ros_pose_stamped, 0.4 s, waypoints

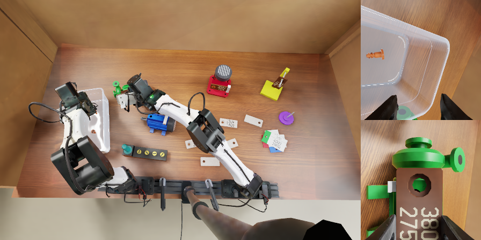R 419 280 94, 48 60 -64, 67 23 71, 39. L 336 468 145, 54 34 -77, 64 42 64, 36. Camera -37 23 930, 36 2 -93, 4 -100 -1
right_pose: {position: {x: 0.4185, y: 0.2800, z: 0.0941}, orientation: {x: 0.460, y: 0.781, z: 0.418, w: 0.059}}
right_gripper: {position: 0.0393}
left_pose: {position: {x: 0.3363, y: 0.4677, z: 0.1451}, orientation: {x: 0.448, y: 0.827, z: 0.297, w: 0.164}}
left_gripper: {position: 0.0365}

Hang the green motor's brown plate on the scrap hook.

right_pose: {position: {x: 0.4127, y: 0.2869, z: 0.0927}, orientation: {x: 0.463, y: 0.780, z: 0.416, w: 0.060}}
right_gripper: {position: 0.0318}
left_pose: {position: {x: 0.3361, y: 0.4676, z: 0.1450}, orientation: {x: 0.449, y: 0.827, z: 0.297, w: 0.164}}
left_gripper: {position: 0.0378}
